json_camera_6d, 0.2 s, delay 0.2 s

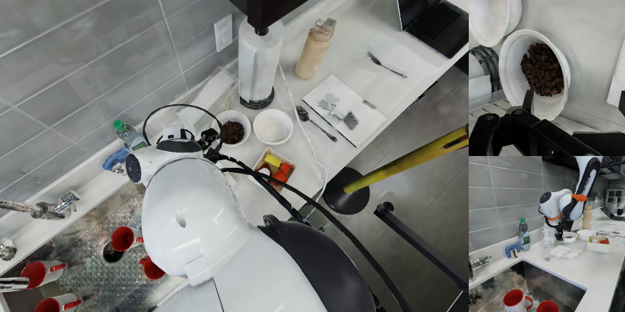R -76 -35 814, 45 -19 87, -50 75 43, 88. Camera 849, 0 -33 -94
{"arm": {"position": [-0.076, -0.035, 0.814], "rotation": [0.736, 0.631, -0.245, -0.503, 0.752, 0.427], "gripper": 0.088}}

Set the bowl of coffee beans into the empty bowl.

{"arm": {"position": [-0.080, -0.045, 0.815], "rotation": [0.743, 0.631, -0.222, -0.506, 0.747, 0.431], "gripper": 0.088}}
